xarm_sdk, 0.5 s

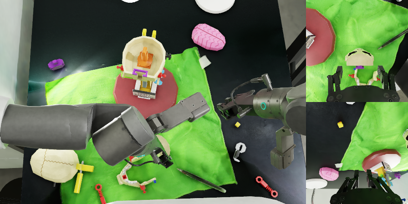R 341 -152 120, 29 36 -89, -55 82 15, 16. L 256 4 112, 14 -22 -97, -87 -49 -1, 72. Camera 105 19 891, 30 -1 -95, -3 -100 0
right.set_servo_cartesian([341.1, -151.8, 119.5, 170.4, 26.0, -150.5])
right.set_gripper_position(190)
left.set_servo_cartesian([255.7, 3.8, 112.4, -179.3, -15.0, -61.0])
left.set_gripper_position(842)

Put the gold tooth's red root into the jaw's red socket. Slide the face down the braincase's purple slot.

right.set_servo_cartesian([329.8, -170.4, 99.8, 172.7, 27.7, -145.4])
right.set_gripper_position(188)
left.set_servo_cartesian([255.6, 3.6, 112.4, -179.4, -15.0, -61.0])
left.set_gripper_position(847)
